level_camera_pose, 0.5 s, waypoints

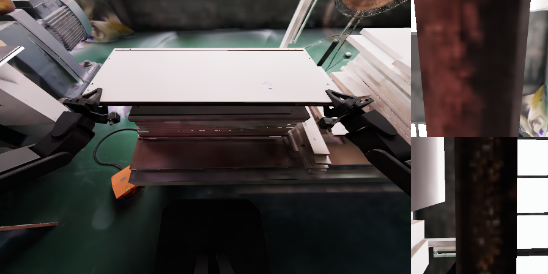R 408 312 347, -36 -5 93, 1 -100 -5, 19. L -363 308 358, 16 -7 98, -2 100 8, 20. Base. Camera 588, -1 86 51, 100 1 0
R602578337464495593501400495019 L409577339516493598498600508020 B500500500

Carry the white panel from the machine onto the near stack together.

R603588336466496594501400496000 L410586339515494599499600506000 B499501500
